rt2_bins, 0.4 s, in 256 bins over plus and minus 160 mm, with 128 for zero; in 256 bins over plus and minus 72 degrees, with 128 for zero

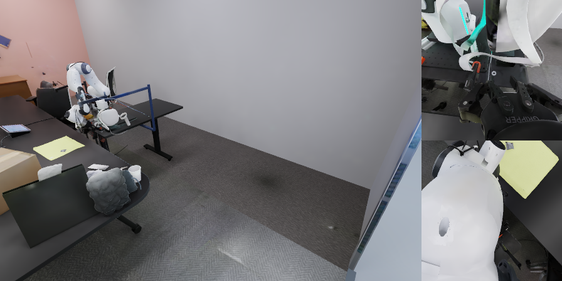R 189 223 52, -70 -11 -71, -14 99 -1, 49. Camera 995 2443 1024, -67 -57 -47, -65 76 0

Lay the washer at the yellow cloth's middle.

0 116 121 116 128 128 128 113
